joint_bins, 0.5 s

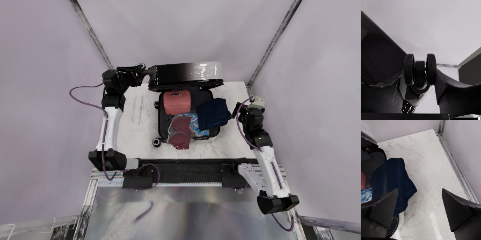R joints 8 42 50 -29 21 12, 271 -319 284, 92 -23 -33, -26 -96 -7, 84. L joints 3 78 85 -14 19 -90, 427 237 454, 95 -28 -11, 12 0 99, 47. Camera -169 13 963, 50 3 -87, 0 -100 -3

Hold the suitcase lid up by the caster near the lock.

128 128 128 128 128 128 255 125 168 150 180 117 131 111
